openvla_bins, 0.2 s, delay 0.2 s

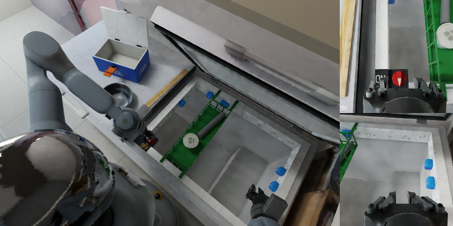R 366 316 769, 33 -8 94, 84 47 -26, 24. L -102 108 929, 18 27 94, 75 58 -31, 54. Camera 883, 0 -48 -88

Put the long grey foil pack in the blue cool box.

128 128 128 128 128 128 60 138 122 134 129 130 129 133
